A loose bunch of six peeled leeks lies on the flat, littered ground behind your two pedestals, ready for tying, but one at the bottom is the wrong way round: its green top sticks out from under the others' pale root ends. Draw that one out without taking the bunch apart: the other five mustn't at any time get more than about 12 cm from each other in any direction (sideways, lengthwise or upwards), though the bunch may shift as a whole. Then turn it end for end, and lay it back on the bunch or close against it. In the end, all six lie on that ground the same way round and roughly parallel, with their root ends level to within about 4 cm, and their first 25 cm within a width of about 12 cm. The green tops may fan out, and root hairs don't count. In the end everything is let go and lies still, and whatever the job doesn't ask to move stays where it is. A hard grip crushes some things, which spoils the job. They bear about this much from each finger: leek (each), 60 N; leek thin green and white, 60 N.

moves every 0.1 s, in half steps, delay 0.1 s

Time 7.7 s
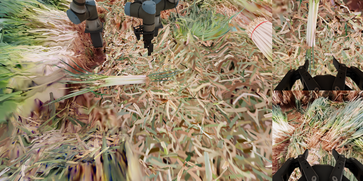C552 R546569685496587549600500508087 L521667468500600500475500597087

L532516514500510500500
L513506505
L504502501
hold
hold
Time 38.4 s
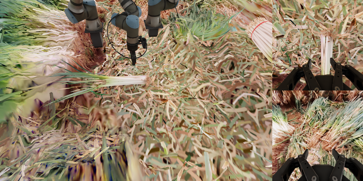C552 R546569685496587549600500508087 L492679458499600500517500401077

hold
hold
hold
hold
hold
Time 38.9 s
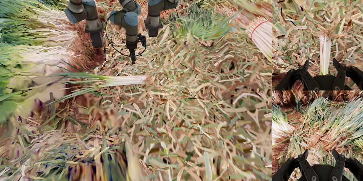C552 R546569685496587549600500508087 L492676457500600500517500401087

hold
hold
hold
hold
hold
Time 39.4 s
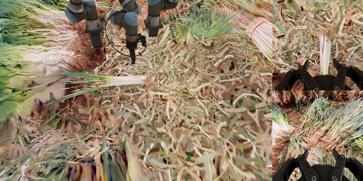C552 R546569685496587549600500508087 L492676457500600500517500401087

hold
hold
hold
hold
hold
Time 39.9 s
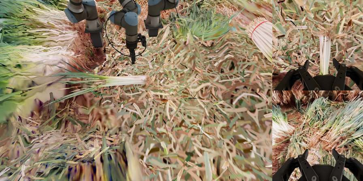C552 R546569685496587549600500508087 L492676457500600500517500401087

done
